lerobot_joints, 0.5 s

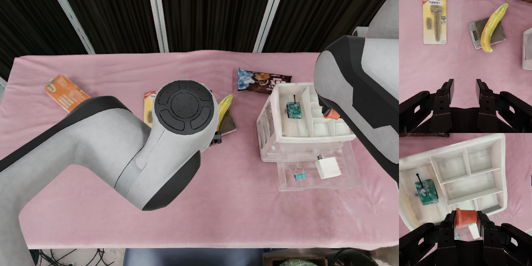R joints 25 -2 -35 -121 -7 118 -39, 516 -364 287, -4 -8 -100, -23 -97 9, 29. L joints -18 -10 -15 -137 6 137 -85, 440 -14 263, 21 1 -98, 4 -100 0, 34. Camera 234 -35 849, 37 0 -93, 0 -100 0
{"right_j1.pos": 24.5, "right_j2.pos": -2.1, "right_j3.pos": -34.7, "right_j4.pos": -121.4, "right_j5.pos": -7.0, "right_j6.pos": 118.0, "right_j7.pos": -38.7, "right_grip.pos": 35, "left_j1.pos": -17.9, "left_j2.pos": -9.8, "left_j3.pos": -14.9, "left_j4.pos": -137.4, "left_j5.pos": 6.4, "left_j6.pos": 137.5, "left_j7.pos": -84.7, "left_grip.pos": 40}

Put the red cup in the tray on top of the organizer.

{"right_j1.pos": 23.6, "right_j2.pos": 4.0, "right_j3.pos": -36.1, "right_j4.pos": -120.1, "right_j5.pos": -4.4, "right_j6.pos": 126.4, "right_j7.pos": -58.1, "right_grip.pos": 0, "left_j1.pos": -17.9, "left_j2.pos": -9.8, "left_j3.pos": -14.9, "left_j4.pos": -137.4, "left_j5.pos": 6.4, "left_j6.pos": 137.5, "left_j7.pos": -84.7, "left_grip.pos": 40}
